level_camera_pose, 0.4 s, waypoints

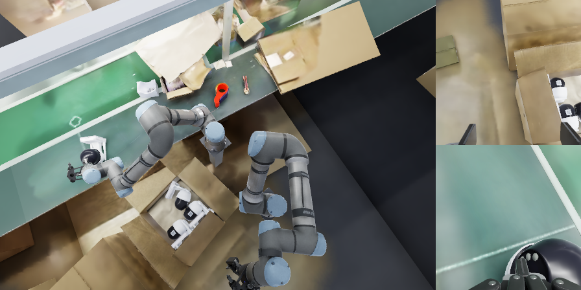R -812 1268 209, -60 74 29, -9 -42 90, 1. L 69 979 -301, -37 87 -31, -63 1 78, 88. Camera 1419, 0 96 26, 100 0 0
R297817302440574529491458590001 L517745175463587469437501578088

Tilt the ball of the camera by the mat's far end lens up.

R296813307441578519491471595000
